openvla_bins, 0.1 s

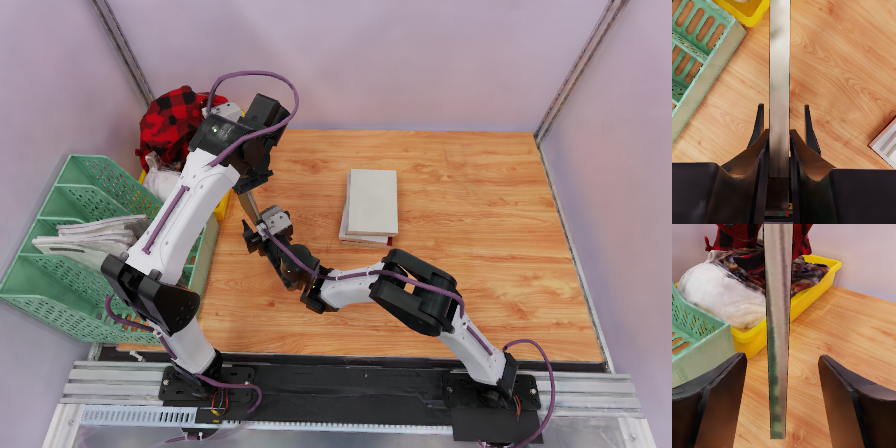R -182 -14 931, -54 -78 31, 84 -47 28, 55. L -186 -86 826, -36 -7 93, 84 -45 29, 11. Camera 939, -1 -53 -85

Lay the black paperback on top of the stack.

129 128 128 128 128 128 161 128 128 128 128 128 128 0
